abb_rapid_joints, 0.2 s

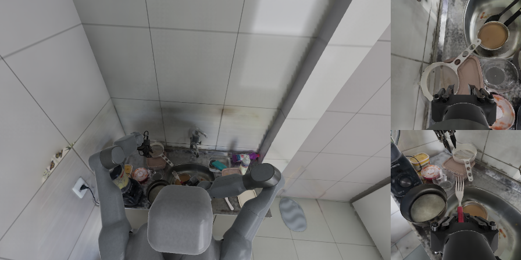R joints 59 60 -112 126 121 0 25, 435 27 292, 45 48 -75, 74 -68 0, 15. L joints -60 -69 142 -66 -76 -5 40, 652 301 300, 27 -19 -94, -96 -11 -26, 38. Camera -97 -69 1400, 69 3 -72, 7 -100 3
T_ROB_R: MoveAbsJ [59.2,59.8,-111.9,125.6,120.7,-0.3,25.4], vmax, fine, tool0;
T_ROB_R: g_MoveTo 14.8;
T_ROB_L: MoveAbsJ [-60.1,-69.3,141.6,-65.7,-76.2,-4.9,39.9], vmax, fine, tool0;
T_ROB_L: g_MoveTo 38.0;

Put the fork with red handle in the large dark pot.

T_ROB_R: MoveAbsJ [57.9,61.8,-110.4,124.8,121.0,0.4,25.9], vmax, fine, tool0;
T_ROB_R: g_MoveTo 0.0;
T_ROB_L: MoveAbsJ [-59.7,-69.5,141.7,-65.0,-75.2,-6.1,40.0], vmax, fine, tool0;
T_ROB_L: g_MoveTo 37.6;
